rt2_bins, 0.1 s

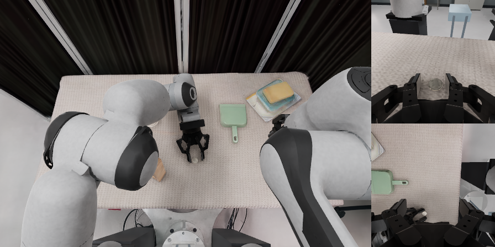R 325 -250 312, -1 1 -100, -100 -1 1, 85. L 376 -51 18, -86 -18 -49, -20 98 -1, 41. Camera 175 -12 873, 38 1 -93, 2 -100 0

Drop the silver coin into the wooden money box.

0 128 128 128 128 128 128 0 128 128 128 128 128 129 133
